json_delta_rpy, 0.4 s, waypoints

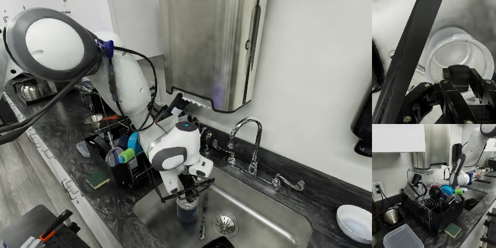R 520 -187 -31, 3 0 -100, 59 81 2, 30. Camera 77 -467 618, 73 47 -50, 53 -85 -3

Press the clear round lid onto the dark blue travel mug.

{"arm": {"position": {"x": -0.6, "y": 1.0, "z": -3.0}, "rotation": {"roll": 0.0, "pitch": 0.0, "yaw": 0.4}, "grip": 0.51}}
